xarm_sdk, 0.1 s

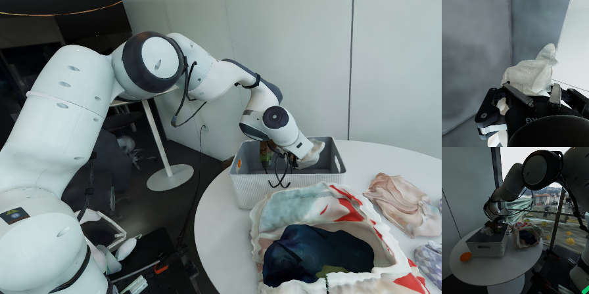R 764 210 127, 58 41 -70, 50 49 71, 87. Camera 188 -392 556, 36 85 -40, 87 -46 -20
arm.set_servo_cartesian([764.4, 210.5, 127.1, 134.5, 4.5, 129.7])
arm.set_gripper_position(844)

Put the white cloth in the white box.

arm.set_servo_cartesian([735.6, 212.5, 128.0, 137.5, 1.4, 129.9])
arm.set_gripper_position(850)
